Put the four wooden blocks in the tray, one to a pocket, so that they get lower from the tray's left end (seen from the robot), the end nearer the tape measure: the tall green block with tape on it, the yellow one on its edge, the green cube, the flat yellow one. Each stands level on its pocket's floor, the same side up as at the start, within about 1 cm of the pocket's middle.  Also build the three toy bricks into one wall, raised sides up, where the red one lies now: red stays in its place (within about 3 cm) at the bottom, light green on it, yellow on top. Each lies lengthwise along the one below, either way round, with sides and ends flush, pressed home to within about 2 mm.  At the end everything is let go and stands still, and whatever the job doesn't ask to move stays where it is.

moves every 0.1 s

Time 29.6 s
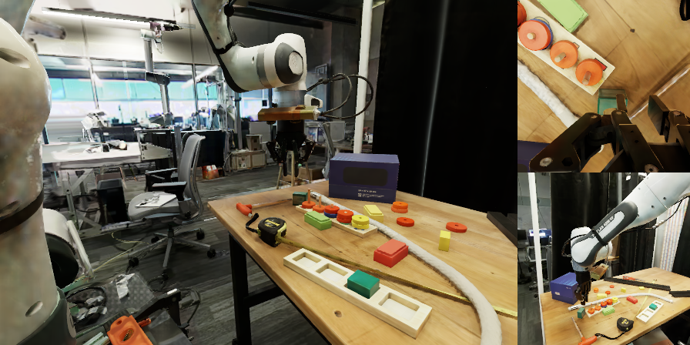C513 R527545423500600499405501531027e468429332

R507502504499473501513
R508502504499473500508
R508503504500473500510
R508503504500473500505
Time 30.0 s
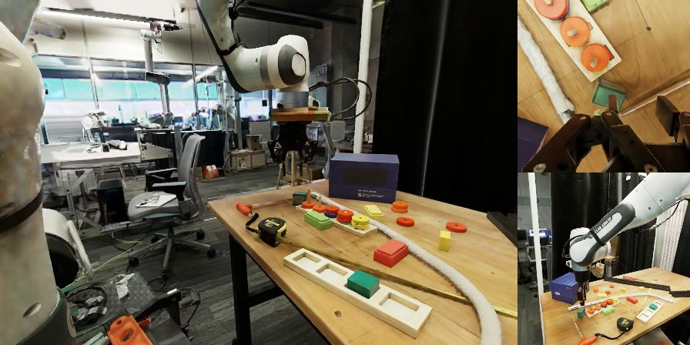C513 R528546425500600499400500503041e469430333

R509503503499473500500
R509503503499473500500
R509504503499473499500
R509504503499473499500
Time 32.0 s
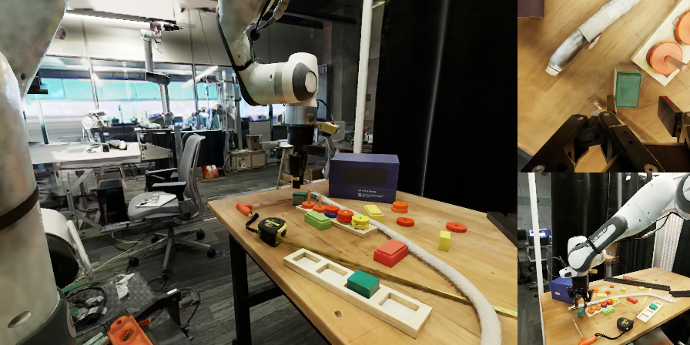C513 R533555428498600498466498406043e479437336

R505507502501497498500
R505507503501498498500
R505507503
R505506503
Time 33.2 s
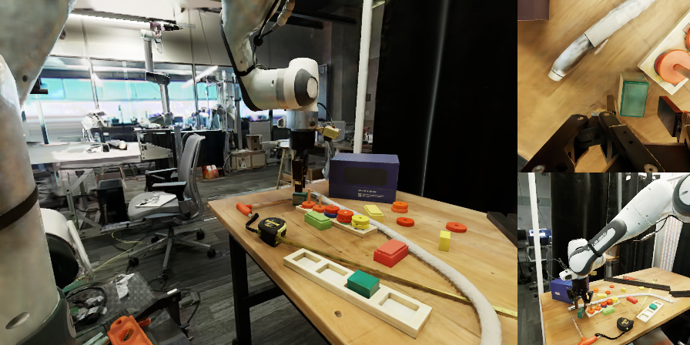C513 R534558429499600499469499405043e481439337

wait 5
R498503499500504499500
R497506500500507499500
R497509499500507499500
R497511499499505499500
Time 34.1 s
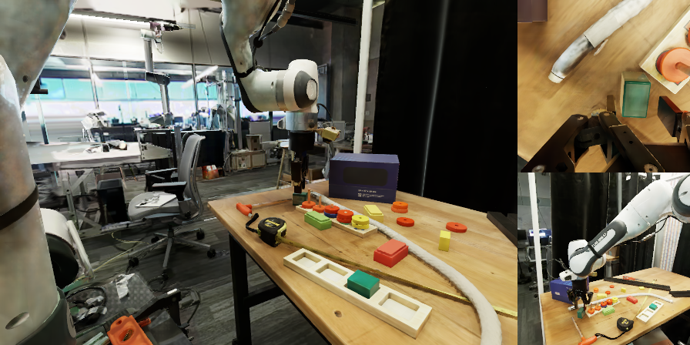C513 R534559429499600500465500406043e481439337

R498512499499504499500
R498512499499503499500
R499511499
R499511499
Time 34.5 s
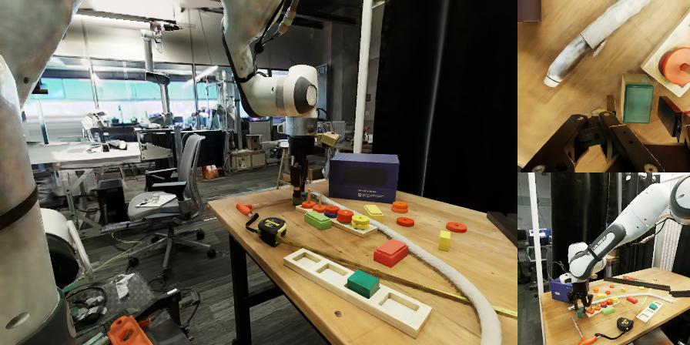C513 R534562429499600500464500407043e482440338

R499509499
R499508498
R499505498
R500503498
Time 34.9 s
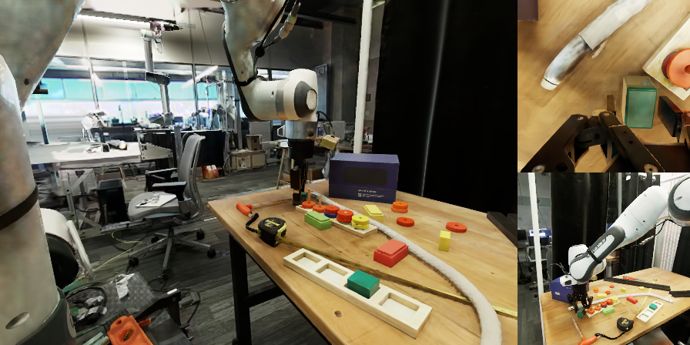C513 R534564429499600500464500407043e483441339

R500502498
R500501498
R500501498499502499460
R500501498499502499460
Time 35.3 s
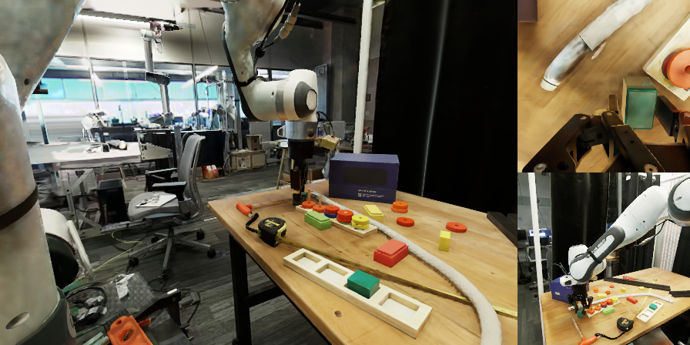C513 R534565429499600500464500407034e483441339

R500501498499502499461
R499500499500501499471
R499500499500501499473
R499500498500500500473
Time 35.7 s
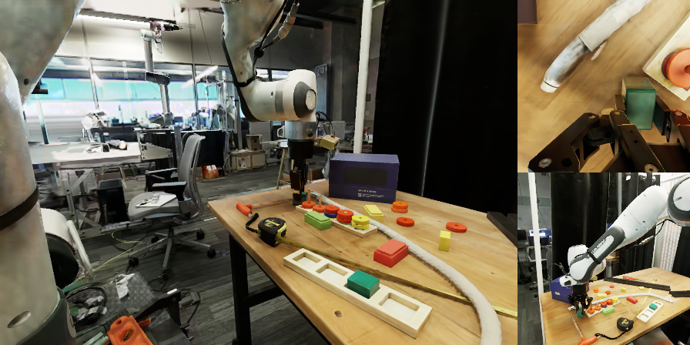C513 R534565429500600499463499407027e482441339

R499500498500500500473
R499500498
R499500498
R499500498
R499500498
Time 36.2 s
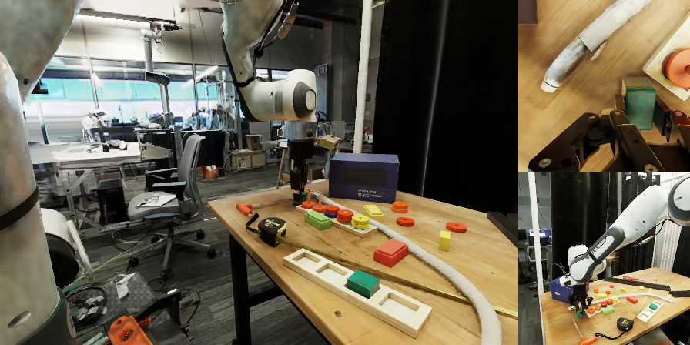C513 R534565429500600500463500407027e482441339

R496485498
R493470498
R489462493497501495490
R485458488493503491490
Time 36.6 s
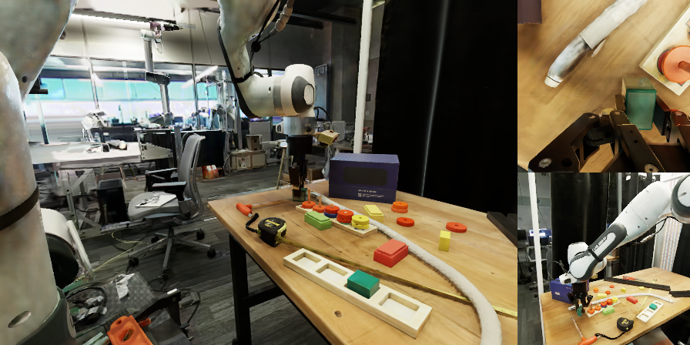C513 R533560429503600499462501407027e479438338

R483465483489505485490
R483474480486506482490
R485483479485507479490
R488488478485508478490
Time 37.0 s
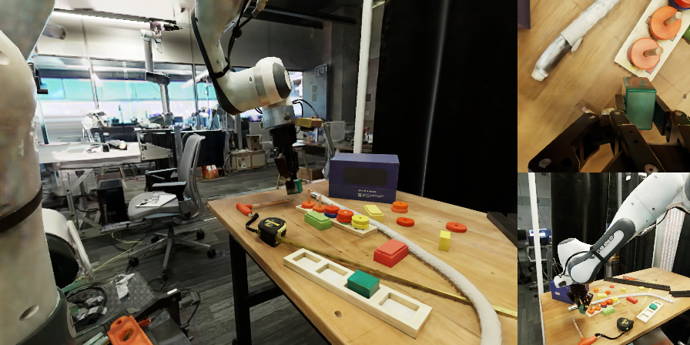C513 R528554425522597486457497410027e471434338

R491490479485509478490
R493490479486509478490
R495490481486509477490
R495491482486509477490
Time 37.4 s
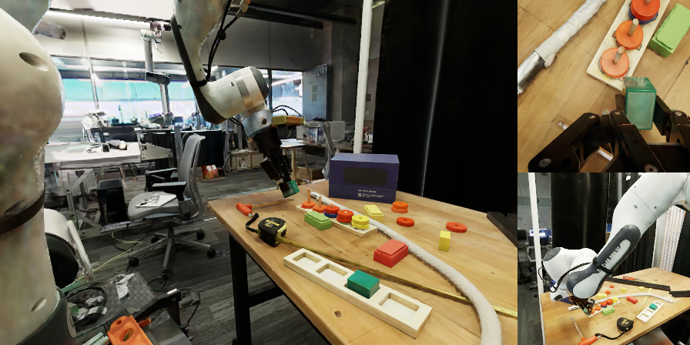C513 R525554418541586471449495414027e465434341

R496495483485509476490
R498499486485509476490
R500504488485509476490
R503506492485509476490
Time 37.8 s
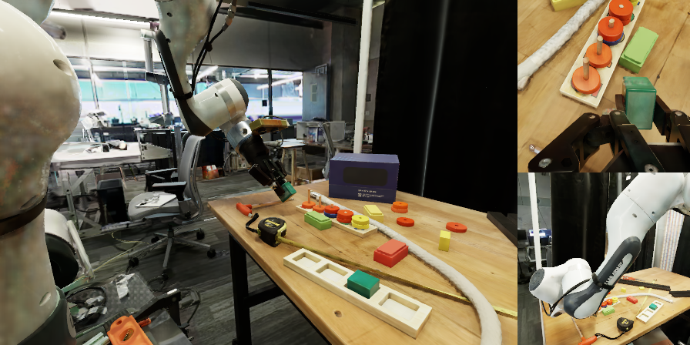C513 R522554411557569456442496419027e460437346

R506508496485509476490
R507509500485509475490
R507511503489507481490
R507511505493505487490
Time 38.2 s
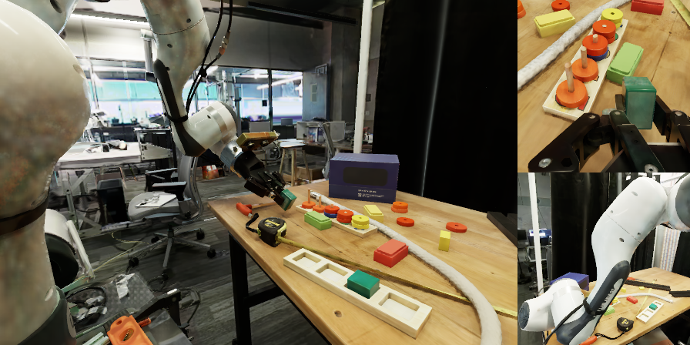C513 R522559407566551445437498423027e458445356

R507508506496504492490
R508501506498503495490
R506499507498503496490
R504498507499502497490
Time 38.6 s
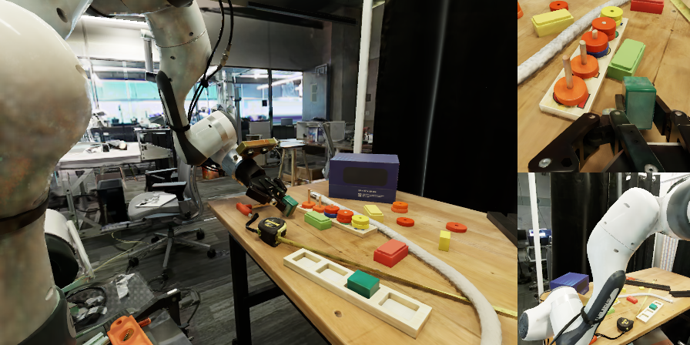C513 R523562407567547443436499423027e458448359

R503500507499502497490
R502501507498502497490
R502501508498502498490
R502501508499502498490
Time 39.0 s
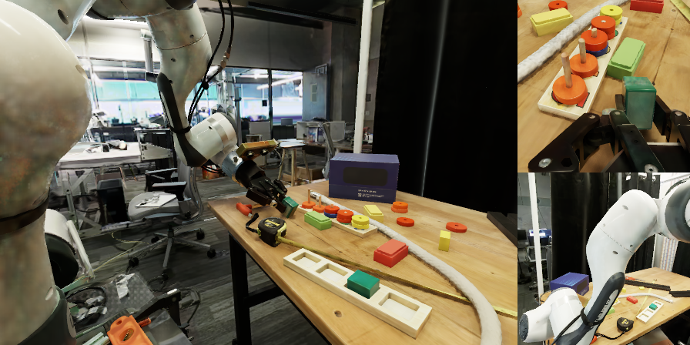C513 R523563407567547443436499424027e458449359

R502500508499502498490
R502500508
R502500508
R502500508
R502500508
R502500508
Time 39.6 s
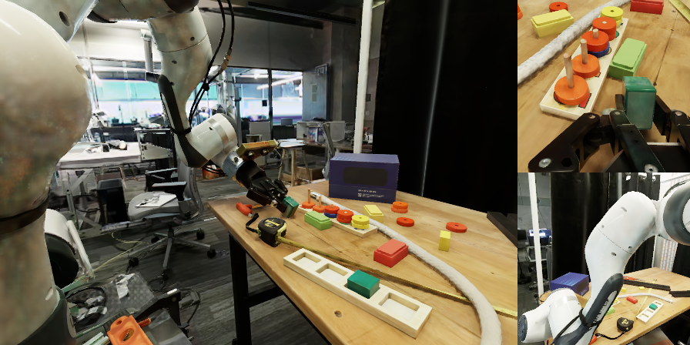C513 R524563407567546442435499424027e458450360

R501500506
R499500505
R498500503
R498500501
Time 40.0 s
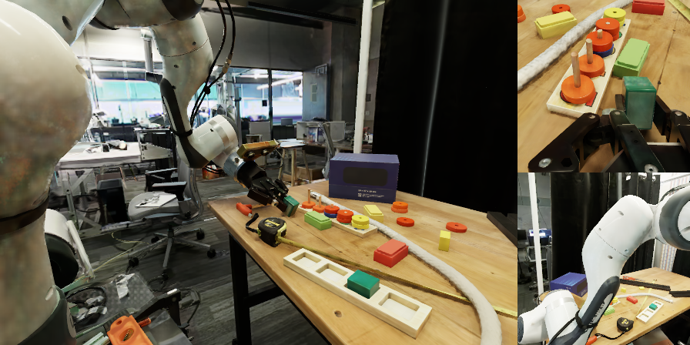C513 R524563409567544441434500425027e458452361

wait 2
R499500498
R499500498
R499500498
R499500498
R499500498
R499500498
R499500498500500501519
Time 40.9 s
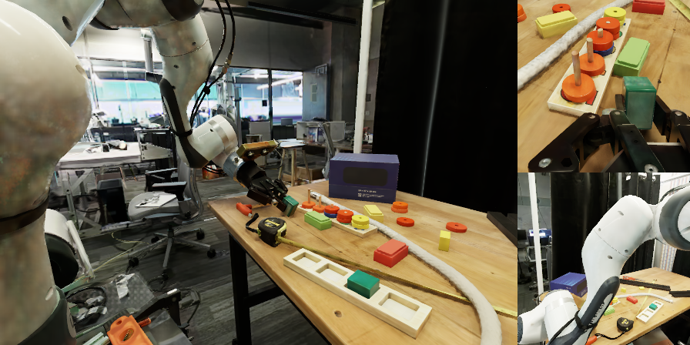C513 R524563409567545441434500425027e458452362

R499500498500500501519
R499500498500500501519
R500499498500500500512
R501499498
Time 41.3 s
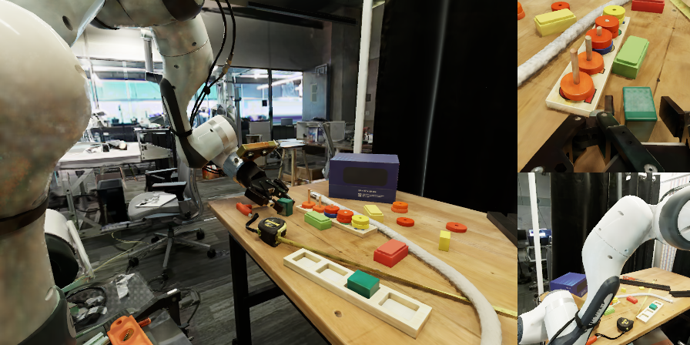C513 R523563409567545441434499425046e458452361

R501498499
R501498499
R501498499
R501498499
R501498499
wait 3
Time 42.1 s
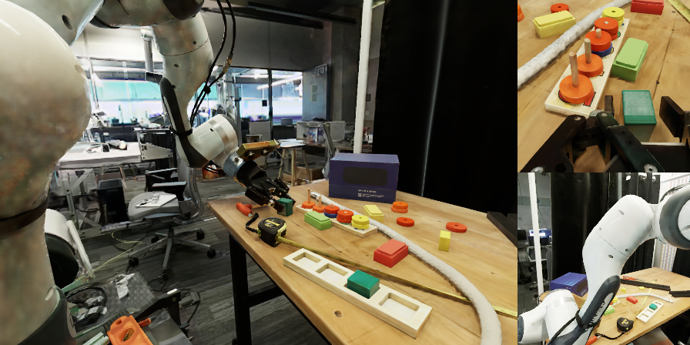C513 R524563408567545441434499425046e458452361

hold
R498496503506500506500
R496492504511500513500
R494483504515500518500
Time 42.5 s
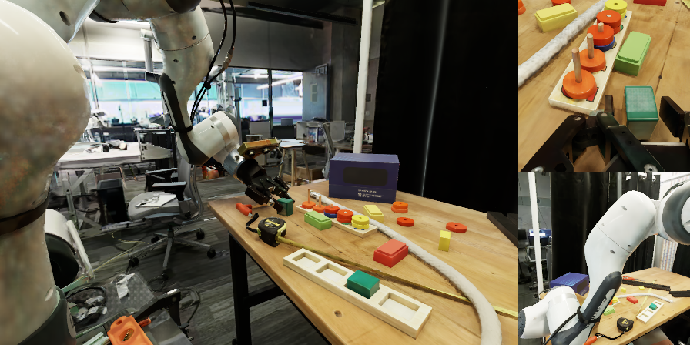C513 R523563410565552444434501425046e459449358

R494473502517500521500
R493469500518500523500
R493469498518499523500
R493477496516505517500
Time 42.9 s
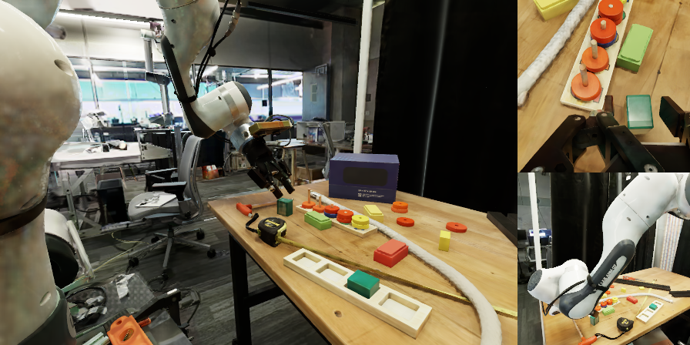C513 R523554411551574455432502426046e462437347

R493485495514512510500
R493494497512517506500
R493501500511520504500
R494504502512523503500
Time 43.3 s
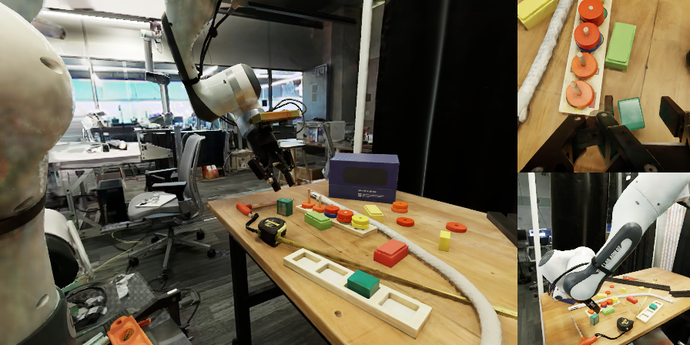C513 R522551410539582458421507439046e463432340

R497504503512524502500
R499503504512524502500
R500502504512524502500
R501502505512524502500
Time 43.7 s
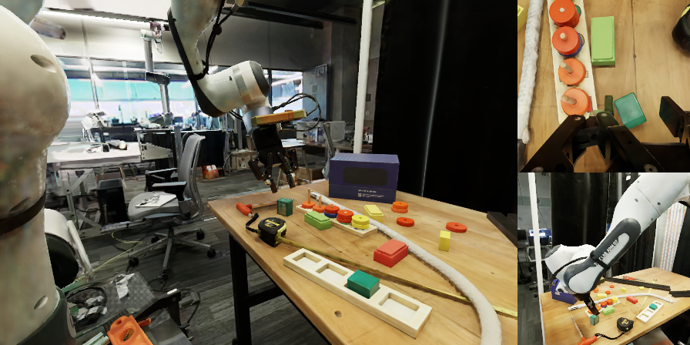C513 R521552409528588461408512462046e464432339

R501502505512524501500
R500502505512525501500
R499503504512525501500
R499504502512524502500
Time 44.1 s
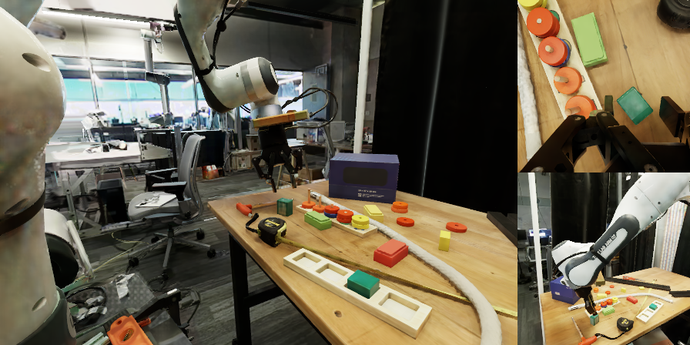C513 R521552410518592466402515488046e465431337

R499504501512524502500
R499504500512524502505
R499504500511524501505
R498504500511524501505
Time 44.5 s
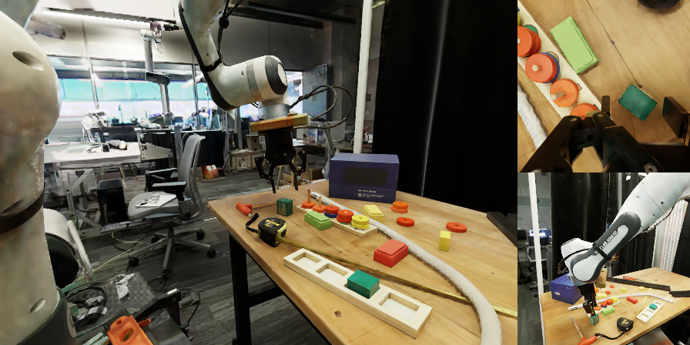C513 R522554410510596475402514514051e466430335

R498504500512524502500
R498504500512524502500
R498503499512524502500
R498503499511524501500
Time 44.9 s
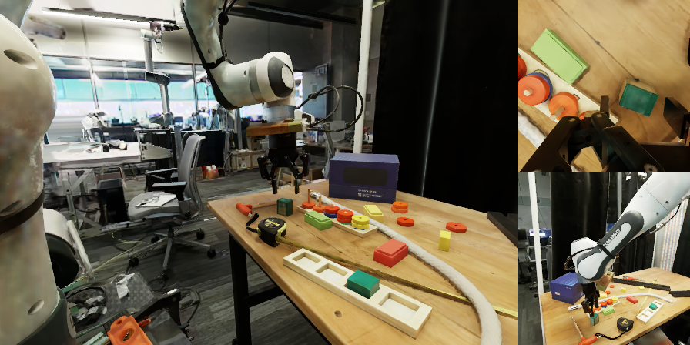C513 R522555410504599486409509540053e466428332

R498503499511524501500
R498503500511524502500
R498504500512524502500
R498504499508516502500
